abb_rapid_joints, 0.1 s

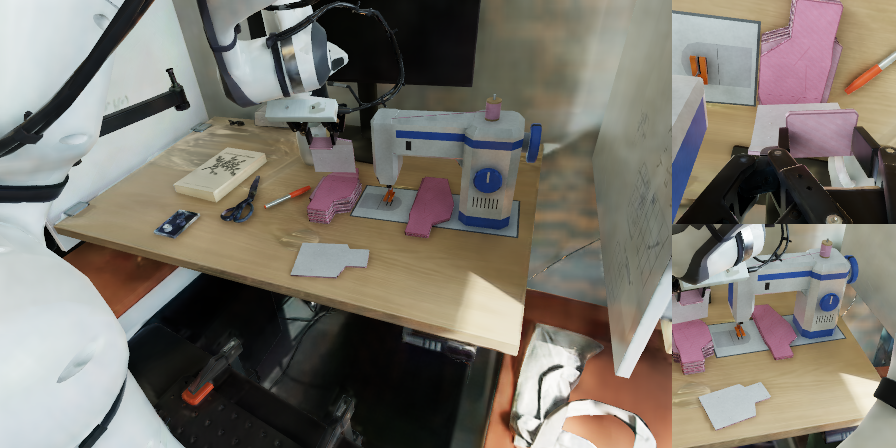R joints -4 35 23 -106 -29 158 17, 685 234 190, 32 13 -94, -34 94 1, 53. Camera -14 -303 610, 64 48 -60, 53 -84 -11
MoveAbsJ [-4.1,35.5,23.0,-106.3,-28.6,158.5,16.9], vmax, fine, tool0;
g_MoveTo 52.7;

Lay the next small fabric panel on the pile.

MoveAbsJ [4.8,43.2,15.3,-94.4,-30.6,157.4,27.1], vmax, fine, tool0;
g_MoveTo 35.2;
